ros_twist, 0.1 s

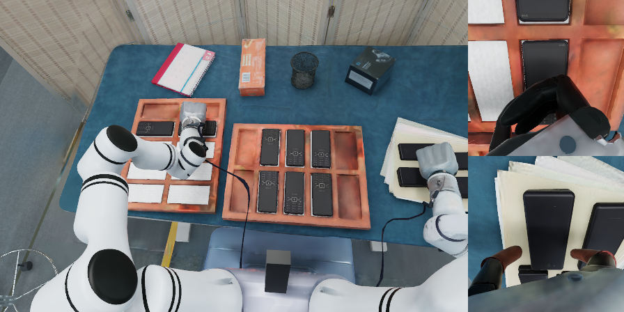R 366 -416 50, 0 -24 -97, 100 1 -1, 65, tips -6 81 134, -13 139 147, -18 83 83, -33 84 73, -48 86 62. L 516 262 36, 1 -7 -100, 100 1 1, 54, tips 11 86 127, 27 131 147, 33 80 94, 46 78 77, 62 74 66. Camera 3 2 889, 43 15 -89, 9 -99 -12

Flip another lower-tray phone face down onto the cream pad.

right_twist: {linear: {x: 0.006, y: 0.110, z: 0.065}, angular: {x: 0.54, y: 0.04, z: -0.09}}
right_gripper: {position: 0.074}
right_thumb: {thumb_x: 0.000, thumb_y: 0.000, thumb_z: 0.000}
right_index: {index_x: 0.000, index_y: 0.000, index_z: 0.000}
right_middle: {middle_x: 0.000, middle_y: 0.000, middle_z: 0.000}
right_ring: {ring_x: 0.000, ring_y: 0.000, ring_z: 0.000}
right_little: {little_x: 0.000, little_y: 0.000, little_z: 0.000}
left_twist: {linear: {x: -0.011, y: -0.005, z: 0.044}, angular: {x: 0.00, y: 0.00, z: 0.00}}
left_gripper: {position: 0.033}
left_thumb: {thumb_x: 0.000, thumb_y: 0.000, thumb_z: 0.000}
left_index: {index_x: 0.000, index_y: 0.000, index_z: 0.000}
left_middle: {middle_x: 0.000, middle_y: 0.000, middle_z: 0.000}
left_ring: {ring_x: 0.000, ring_y: 0.000, ring_z: 0.000}
left_little: {little_x: 0.000, little_y: 0.000, little_z: 0.000}
